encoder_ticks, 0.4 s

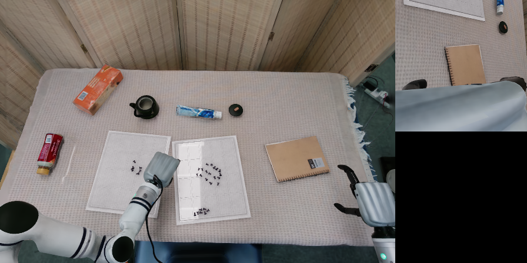R joints 2 -67 5 -88 -88 86 -5, 332 -424 196, 49 42 -77, 85 -5 52, 103, tips -17 69 145, -20 159 147, -29 79 93, -42 84 75, -56 85 63. L joints -65 -90 -8 -108 21 72 58, 405 76 98, -3 -29 -96, 93 -36 8, 16, tips 6 98 114, 25 117 142, 24 81 82, 39 86 72, 57 83 68. Camera 208 -20 875, 42 1 -91, -2 -100 -2
2072,1282,2101,1043,1044,3024,1990,103,-17,69,145,-20,159,147,-29,79,93,-42,84,75,-56,85,63,1309,1024,1961,817,2287,2865,2713,16,6,98,114,25,117,142,24,81,82,39,86,72,57,83,68

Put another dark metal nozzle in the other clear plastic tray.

2072,1282,2101,1043,1044,3024,1990,103,-17,69,145,-20,159,147,-29,79,93,-42,84,75,-56,85,63,1422,1040,2003,819,2360,2896,2645,24,6,99,113,25,117,142,24,81,82,39,86,72,57,83,68
